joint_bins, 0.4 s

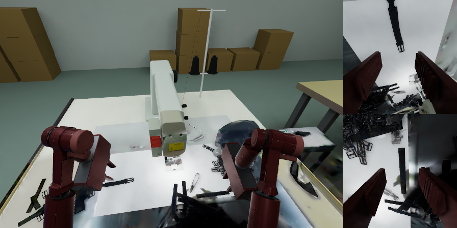R joints 136 -111 -82 -103 -27 124 70, 486 -229 101, 16 0 -99, -98 -8 -16, 41. L joints 43 115 -77 -105 12 125 -104, 515 224 130, 30 -18 -94, 95 1 30, 41. Base. Camera 139 0 688, 81 -1 -59, -1 -100 1

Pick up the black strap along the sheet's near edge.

128 128 128 128 128 128 128 111 128 128 128 128 128 128 128 112 139 129 127
